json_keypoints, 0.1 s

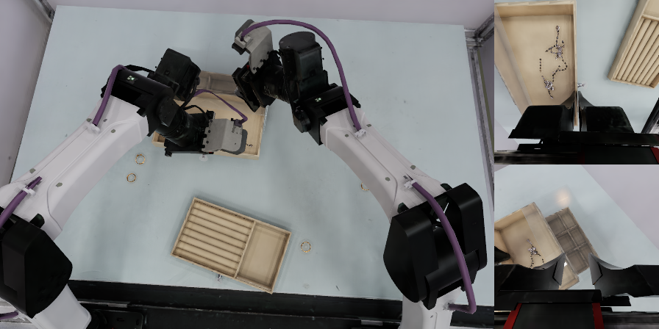R 511 27 123, 51 70 -50, 82 -58 2, 50. L 367 122 95, -1 -39 -92, -100 8 -3, 4. Camera 147 1 753, 28 2 -96, 6 -100 0
{"right": {"points": [449.2, -57.6, 183.0, 482.1, 46.7, 122.6, 539.0, 6.3, 124.1]}, "left": {"points": [368.1, 168.2, 205.5, 355.3, 122.4, 94.6, 379.0, 120.6, 95.2]}}

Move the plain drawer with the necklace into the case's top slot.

{"right": {"points": [444.1, -61.6, 163.3, 473.5, 39.4, 95.9, 530.1, -1.2, 95.7]}, "left": {"points": [367.0, 168.1, 205.4, 356.0, 121.4, 95.0, 375.9, 119.8, 95.5]}}
